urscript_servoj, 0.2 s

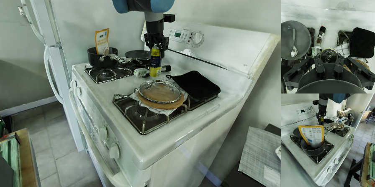R joints -180 -61 89 -133 -89 -4, 708 142 143, 25 2 -97, 8 -100 0, 54. Camera 248 -356 330, 51 68 -53, 82 -58 4
servoj([-3.1357, -1.0643, 1.5605, -2.3177, -1.5527, -0.0756])
rq_move(93)

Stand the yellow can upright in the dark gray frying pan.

servoj([-3.1352, -1.0862, 1.5393, -2.2858, -1.5527, -0.0753])
rq_move(214)
